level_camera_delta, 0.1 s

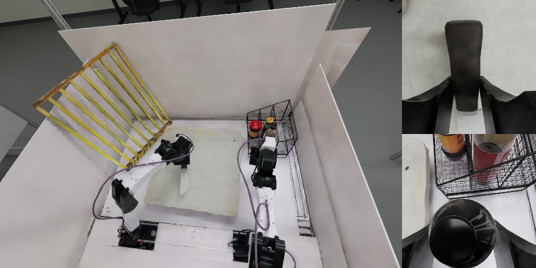R 183 870 384, 17 52 84, 98 0 -20, 65. L -228 914 395, 1 91 42, 100 0 -2, 32. Camera 1064, -12 84 52, 99 14 0

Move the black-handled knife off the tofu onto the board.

R500500500500500500459 L471501488502512495468
